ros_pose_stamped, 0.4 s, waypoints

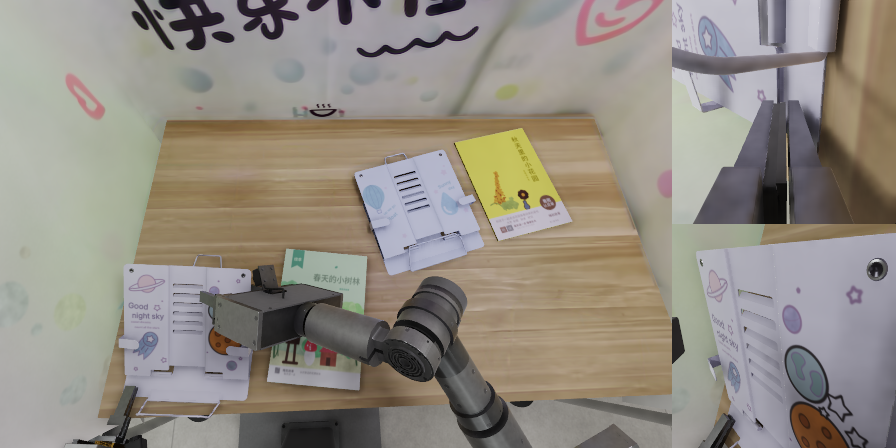R 416 87 107, 31 75 -59, 22 -66 -72, 80. L 272 266 14, 95 -7 -31, -31 2 -95, 0. Camera 331 -49 640, 35 -5 -94, -4 -100 4
right_pose: {position: {x: 0.4159, y: 0.0871, z: 0.1071}, orientation: {x: -0.891, y: -0.036, z: -0.190, w: 0.411}}
right_gripper: {position: 0.0796}
left_pose: {position: {x: 0.2718, y: 0.2665, z: 0.0139}, orientation: {x: -0.550, y: 0.594, z: -0.432, w: 0.399}}
left_gripper: {position: 0.0000}

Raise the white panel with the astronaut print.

right_pose: {position: {x: 0.3621, y: 0.0830, z: 0.1455}, orientation: {x: -0.809, y: -0.152, z: -0.356, w: 0.442}}
right_gripper: {position: 0.0797}
